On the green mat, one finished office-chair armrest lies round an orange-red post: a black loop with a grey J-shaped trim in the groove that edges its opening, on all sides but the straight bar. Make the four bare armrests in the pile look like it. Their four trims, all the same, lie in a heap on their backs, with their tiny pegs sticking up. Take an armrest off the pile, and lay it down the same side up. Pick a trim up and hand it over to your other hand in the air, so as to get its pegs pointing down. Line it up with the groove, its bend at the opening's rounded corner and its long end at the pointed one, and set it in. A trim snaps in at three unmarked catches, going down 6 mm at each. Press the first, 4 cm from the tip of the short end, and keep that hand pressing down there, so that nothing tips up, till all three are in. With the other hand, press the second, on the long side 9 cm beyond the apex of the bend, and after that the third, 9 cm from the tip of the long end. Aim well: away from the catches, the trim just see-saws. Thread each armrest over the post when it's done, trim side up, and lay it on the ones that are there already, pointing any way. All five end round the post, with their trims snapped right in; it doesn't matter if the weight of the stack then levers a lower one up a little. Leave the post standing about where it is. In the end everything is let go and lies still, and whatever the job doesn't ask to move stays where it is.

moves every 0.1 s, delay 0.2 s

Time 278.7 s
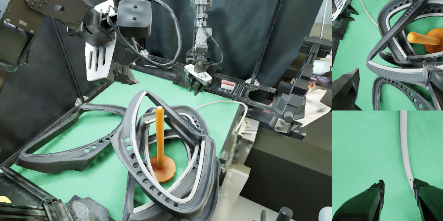C543 R538654452499600498554498416028 L485558354549574546500552415067

R514515504505498499500
R510517505505499499500
R508517505505499500500
R507517505505499500500
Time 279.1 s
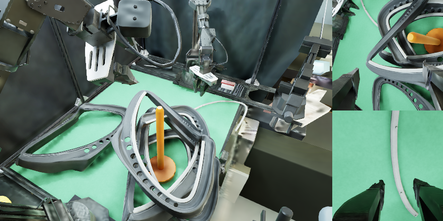C543 R543656452500600498556498417028 L485558354549574546501552415067

R507516504505499500500
R503517505505499500500
R501517505505500500500
R501515504504500500500
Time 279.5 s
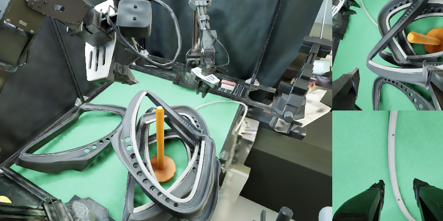C543 R545658452501600498556498417028 L485558354549574546501552415067

R500513504504500500500
R501511506505500500500
R501510505505500500500
R500510506505500500500
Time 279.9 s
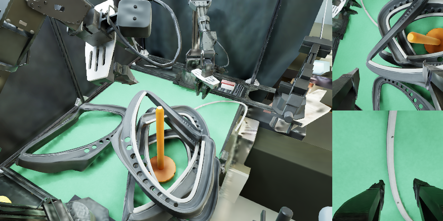C543 R545659451501600497556497417028 L485558354549574546501552415067

R500510506505500500500
R501507504504500500500
R500504503
R500503502
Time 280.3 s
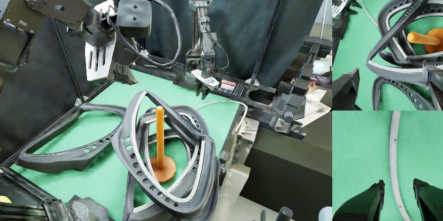C543 R545661452501600500556500417028 L485558354549574546501552415067

hold
hold
hold
hold
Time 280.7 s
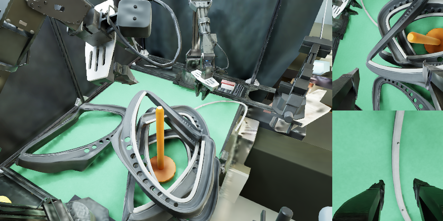C543 R545662453500600502556501417028 L485558354549574546501552415067

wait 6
R500503499
R500506499
R501513499
R501519499
R500523499
R500524498
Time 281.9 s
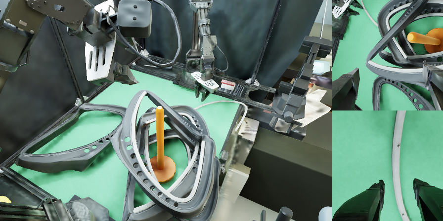C543 R545666453501600502556501417028 L485558354549574546501552415067

R500520499
R500516499
R500512500
R500510500
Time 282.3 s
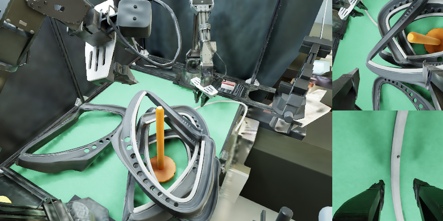C543 R545673452501600502556501417028 L485558354549574546501552415067

R499508500
R499507500
R500505501
R499502501
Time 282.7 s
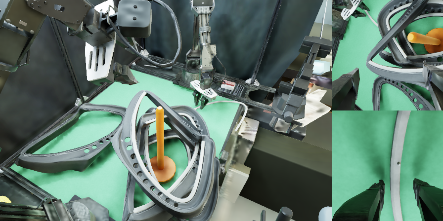C543 R545677452501600502556501417028 L485558354549574546501552415067

hold
hold
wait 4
R500500499499499500472
R500500500499499500472
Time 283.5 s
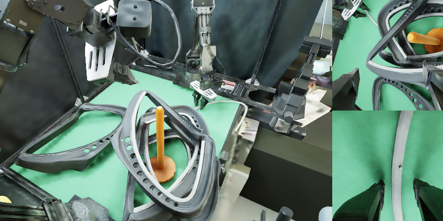C543 R545677452500600502556501417021 L485558354549574546500552415067

R500500500500500500485
R500500500500500500490
R500498499500500500490
R500498500500500500490
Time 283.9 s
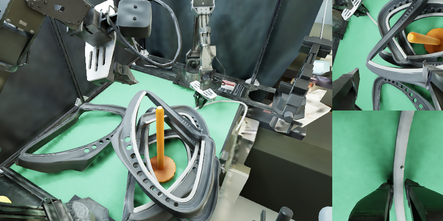C543 R545677452500600502556501417011 L485558354549574546500552415067

R500494499
R500490499
R501483499
R501478497
R502471497
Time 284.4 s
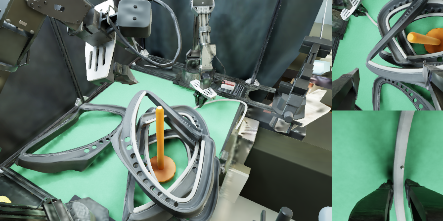C543 R545674454500600503556502417011 L485558354549574546500552415067

R502466497
R503460499
R505456501
R506457502
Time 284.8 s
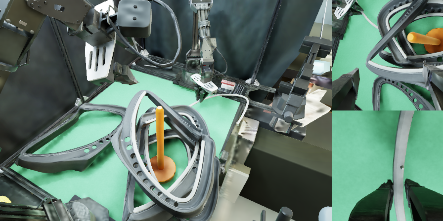C543 R545665454500600503556502417011 L485558354549574546500552415067

R506461503
R504470501
R504477499
R503486497
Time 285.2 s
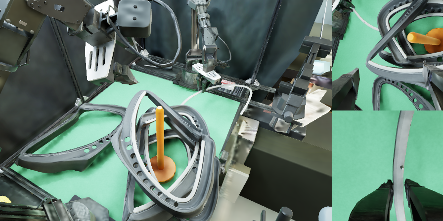C543 R546652457500600502557502418011 L485558354549574546500552415067

R503492495
R502495495
R502496495
R502496496
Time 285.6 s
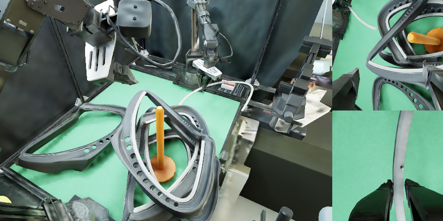C543 R546650457500600503557502418011 L485558354549574546500552415067

R502496496
R502497496
R502498498
hold
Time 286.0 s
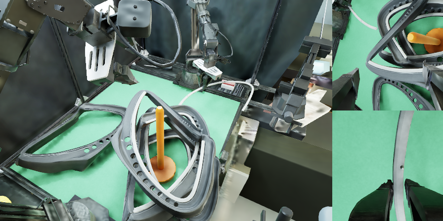C543 R547649456500600501557501418011 L485558354549574546500552415067

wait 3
R498497500498501500490 L501498504502500500500
R497493499497502499490 L501497508504500499500
R493483498492505499490 L501493519508499497500
R490476497489507499490 L501491527512498496500
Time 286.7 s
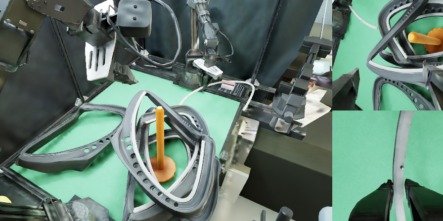C543 R547648456501600500556499417011 L486557355549573547500554416067

R486469497486510498490 L502490536515497495500
R484464496484512497490 L502488539518497494500
R487474497488510498490 L500492529513497496500
R487473495488509498490 L500491529514497496500
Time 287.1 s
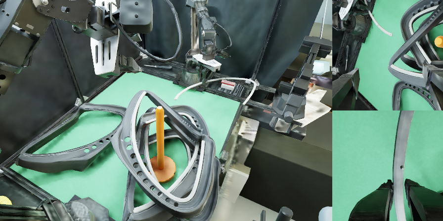C543 R543637455503599484548485414011 L487553366552561559505567426067

R486469494486510498490 L502489533516498495500
R487475494488509499490 L501492528513498496500
R485473492488509499490 L500491528513497496464
R484469488486510498490 L502490531515497495464
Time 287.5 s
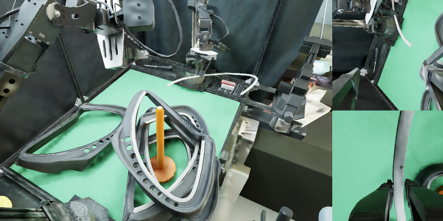C543 R539628453502595470539471412011 L488550376554548570510579439067

R484473489488509498490 L501491526513498496477
R483472488488509499490 L501492528513497496495
R482469486486509499490 L502491531515497495500
R485473487487508499490 L503492527513498496500
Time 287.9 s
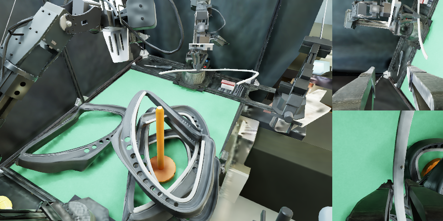C543 R535619450501590457529459414011 L489546385554533578515587453033

R483471486487509499490 L502493528512498496500
R482468484486510498490 L503492530513497496500
R482471486487509498490 L502493526511497496500
R481471485487510498490 L503494523509498497500
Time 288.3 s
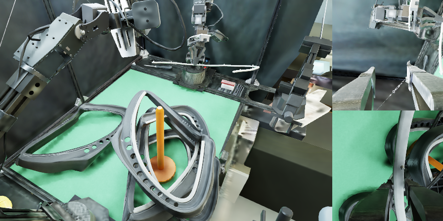C543 R529607445497581442519443420011 L491543397553515583521593470033

R480468484486510499490 L504495523508499497500
R482472485488509499490 L503497519506499498500
R480471484487509498490 L502497514503499498500
R479469482486510498490 L502498510
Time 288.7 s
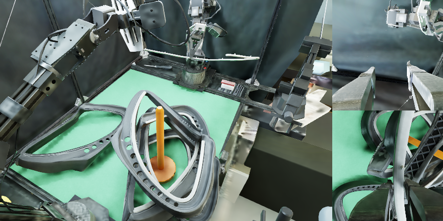C543 R525598441493573432512433427011 L493542403553506585523595478033

R479472484487509498490 L502496508502499499500
R479471484487509498490 L499493504502499498500
R477468484486510498490 L498492501
R479471485487509498490 L497492499
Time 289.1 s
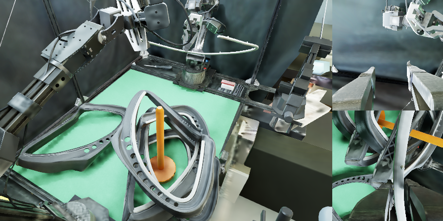C543 R519589436488563423504423437011 L494543407552507585523595479033

R478470485486509498490 L497491499
R477467485485510498490 L497492499
R478470487487509498490 L497493499
R478470487486509498490 L497495499
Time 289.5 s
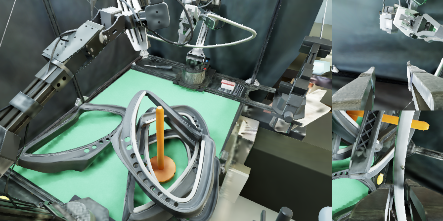C543 R512578431481550416496414449011 L494543407552506585523595479033

R475466487485510497490 L498496499
R477469489486509498490 L498497499
R476468489486509498490 L498497499
R474465489484509498490 L499498499
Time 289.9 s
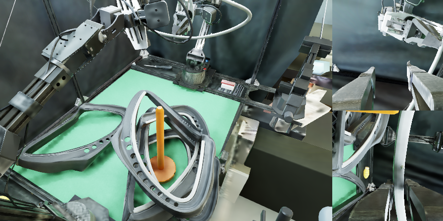C543 R505568425474537411489407465011 L494542407552505585524595479033

R477468492486508498490 L500498498
R476469493486508498490
R477469493485508498490
R477468494485508498490
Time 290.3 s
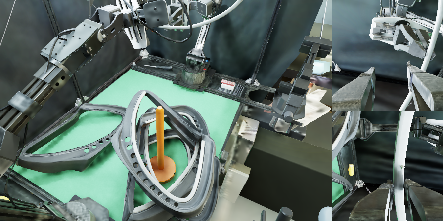C543 R498558422467524409484403481011 L494541407552505585525595480033

R484478497490506499490
R486481499492505500490
R486481500492505500490
R486482499492505499490
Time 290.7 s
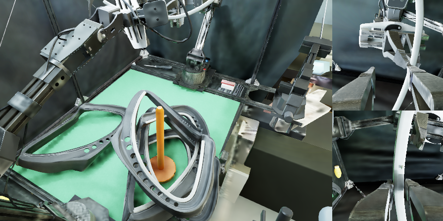C543 R494552420463516408481402491011 L494541407552505585525595480033

R487483500493504500490
R489486501494504500490
R491488502495503500490
R491488502495503500490
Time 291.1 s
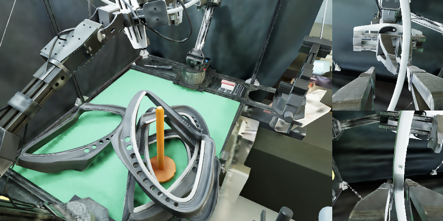C543 R491548418460510409480402498011 L494541407552505585525595480033

R491487502495503500490
R490487502494503500490
R491488503495503500490
R493490503496503500490
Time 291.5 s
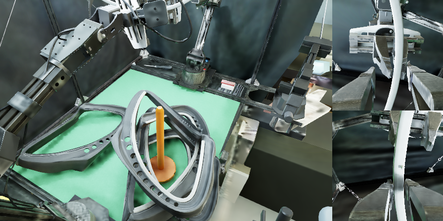C543 R490546418459507409479402502011 L494541407552505585525595480033

R495492504497502500490
R496493504498502501490
R496493504498502501490
R496494504
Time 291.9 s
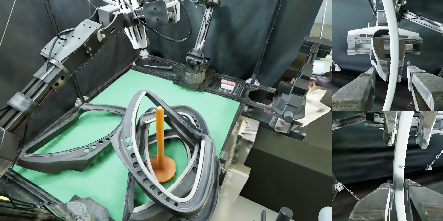C543 R489546418458506409478402503011 L494541407552505585525595480033

R498495503
R498497502
R499497502
R500498501
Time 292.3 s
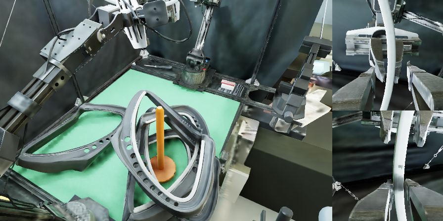C543 R488544418457505410479402505011 L494541407552505585525595480033

hold
hold
hold
L501501503
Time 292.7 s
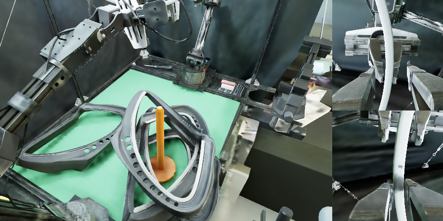C543 R488544418457505410479402505011 L494541407552505585525595480033

L503500505
L507501511501500501500
L510499514
L508499512
L506498511
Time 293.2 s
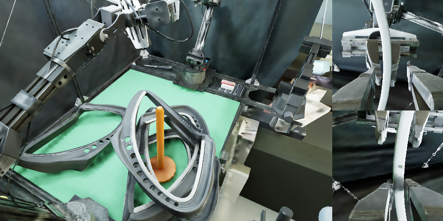C543 R488544418456505410479402505011 L496542410552505585525595480033

L506497510
L506496509
L506497508502500500500
L503497506
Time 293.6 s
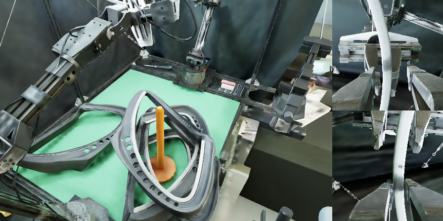C543 R488544418456505410479402505011 L498542413552505585524595480033

L504498507
L504497507
L503497506
L502496503
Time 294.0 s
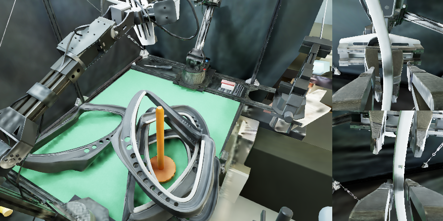C543 R488544418456505410479402505011 L499542415552504585524595481033

L501496502
L501497502
L500497501
L500497501501500500467
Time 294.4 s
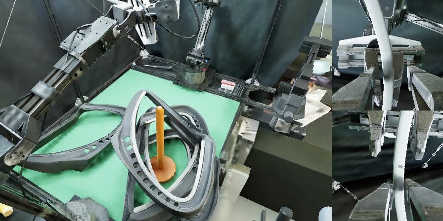C543 R488544418456505410479402505011 L499542416552504585524595481033

L500497501501500499467
L500498501500500500481
L500499500500500500489
L500499499500500500489
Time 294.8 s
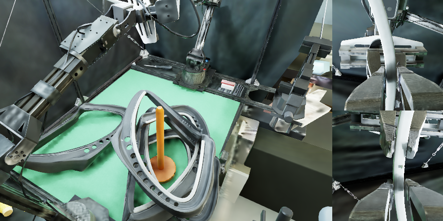C543 R488544419456505410479402505011 L499542416552503585524595481011

L500500500500500500489
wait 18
R500500500500500500540
R500500500500500500540
R501499502500500500540
R501500503500500500521
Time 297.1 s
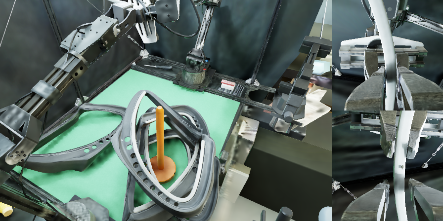C543 R488544418456505410479402505045 L499542416552504585524595481011

R504498509499500500507 L498500497
R507499515 L496502494
R508503523499501499500 L489507490497498501490
R508507527499502497500 L483513487494497501490
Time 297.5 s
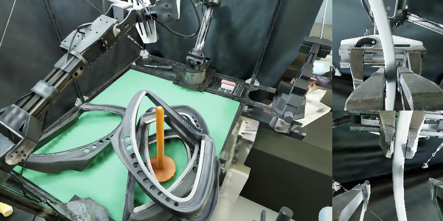C543 R489543420457504410479402506059 L499541415552503585524595481011

R503512527498503493500 L477522487489496502490
R498515525497503490500 L473530489486495502490
R496514518498503492500 L476526493488495502490
R494516515497503491500 L476529495488495502490
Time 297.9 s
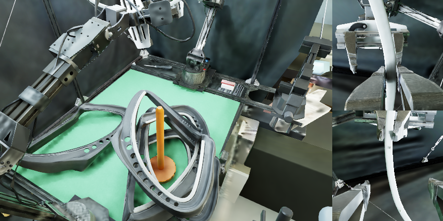C543 R491545429455504411473404510059 L492547410548513587524593472011

R494520514496504489500 L475532495486495502490
R492519514496504489500 L476531496486495502490
R491520514496504488500 L474532496485494501490
R491519515496504488500 L473534495484493502490
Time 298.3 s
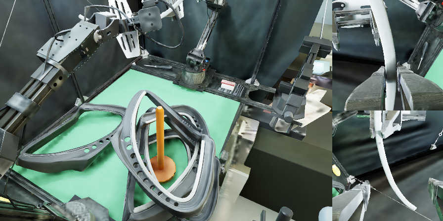C543 R489550435452505413461409516059 L483557408542529586524588459011

R492519513496504489500 L475533496486494502490
R492520513496504488500 L475534496485494502490
R492521513495504487500 L473535495484493502490
R492519512496504488500 L475532495486494502490
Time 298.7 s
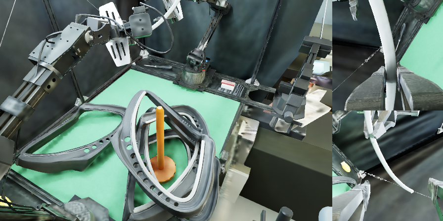C543 R487555439449506414452415522059 L476566407536542583525581448011

R491520513496505488500 L474533495485494502490
R492522513496505488500 L474535494485493502490
R492521512496504489500 L475534495486494503490
R491520510496504489500 L476534494485494502490
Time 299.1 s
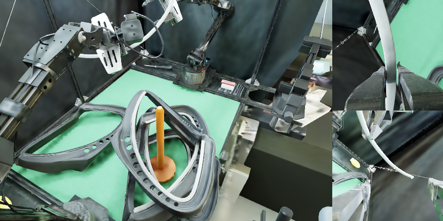C543 R484560444445508417443424530059 L467576404529557577528572436011

R491522510496504488500 L474537494484493502490
R491521509496504488500 L475535495485494503490
R491521509496504488500 L475537495485494503490
R491522509495504487500 L475539494484494503490
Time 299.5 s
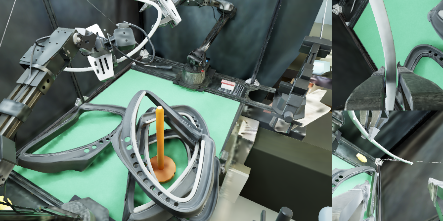C543 R482565448442510419436433537059 L459585402521569569532562428011

R491522508495504488500 L476537494485494502490
R490522507495505488500 L476538493484494502490
R490523507495505488500 L477539492484494503490
R490520506496504489500 L479538492485494503490
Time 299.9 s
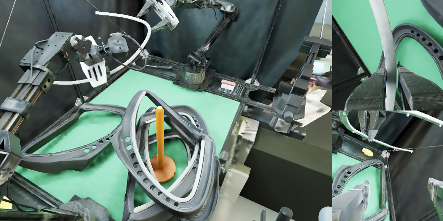C543 R479571451440513421430445545059 L451596400515580558537550421011

R488522506496505488500 L479538492485494502490
R487523506495505487500 L479541491483493502490
R488523504496504488500 L480538490484494502490
R487522504496504488500 L482539489484494502490
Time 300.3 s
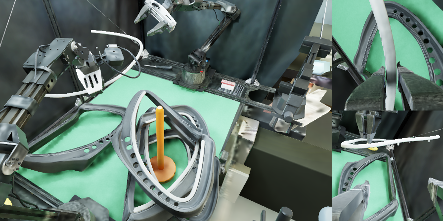C543 R475577453437516424426459553059 L443609397508590542542535416011

R487524502495505487500 L482540489484494503490
R488523502495504488500 L483538489485494503490
R487522501496504489500 L484540487484494502490
R486524502495505488500 L484541486484494502490
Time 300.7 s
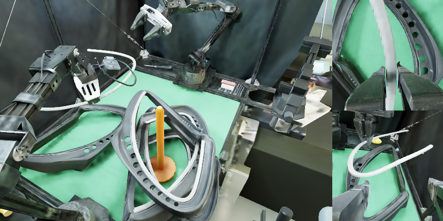C543 R472582454436519425424471558059 L438619394504596529547524415011

R487522501496505489500 L486539486484494502490
R486522499495505489500 L488539486484494502490
R484522498495505488500 L488542485483494503490
R485521497495504489500 L489539485485495502490
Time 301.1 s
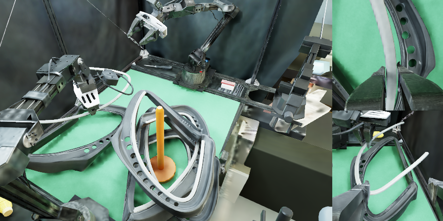C543 R466589453435523428424486564059 L434633390500600510554508416011

R485521496496504489500 L490537485486496502490
R485518497495504490500 L492534486488496502490
R486516497496504492500 L494531487490497502490
R490511498497503494500 L495524489492498501490
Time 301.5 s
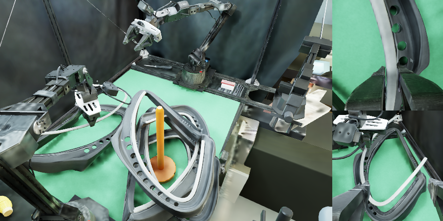C543 R462595452435527429426499567059 L431643387498600497558498418011

R492508498497503495500 L496520491494498501490
R493506497498502496500 L496517492495498501490
R494505497498501497500 L497516492496499500490
R495502497498501498500 L496514493496499500490
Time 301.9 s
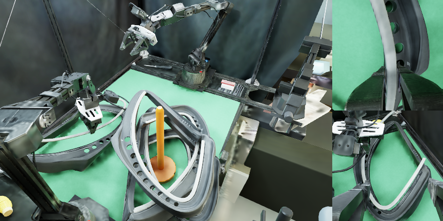C543 R458599451434530431429506570059 L431649386497600491560494420011

R496501498498501498500 L497513493496499500490
R497500498 L497510493497500501490
R497501498499500498500 L498511493
R497500497 L499511494
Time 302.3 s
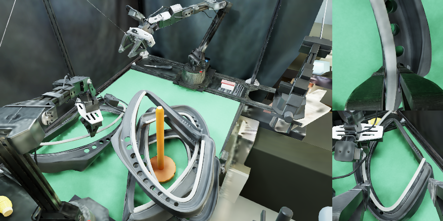C543 R457601451434531431431511571059 L430653385497599489561493421011

R497500498499500499500 L499510494
R498498499 L499507494
R499497499 L500504495
R500497500 L500504495
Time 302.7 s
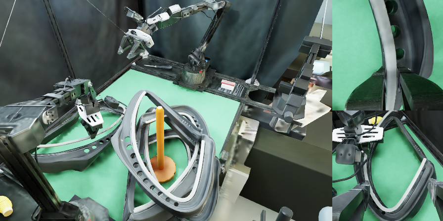C543 R456602450434531431431513571059 L430654384497599489561493421011

R500496500 L499504495
R500497500 L499503495
R500497500 L499503496
R500497500 L500502497
hold
